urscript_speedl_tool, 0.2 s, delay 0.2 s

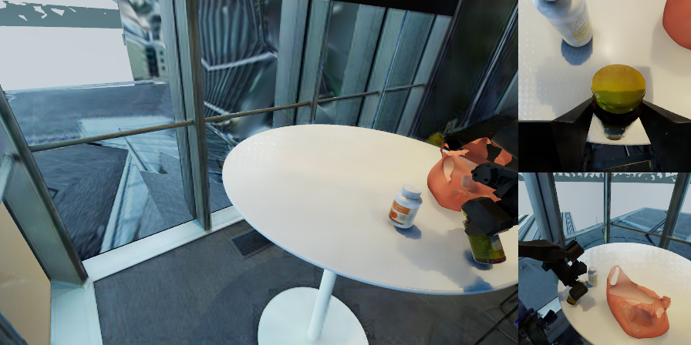R 453 330 382, -13 94 32, 94 1 35, 47. Camera 395, 2 49 87, 100 -4 0

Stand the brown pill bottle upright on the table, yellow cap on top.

speedl(in_tool([0.006, -0.025, -0.018, 0.09, 0.67, -0.16]), a=5)
rq_move(132)
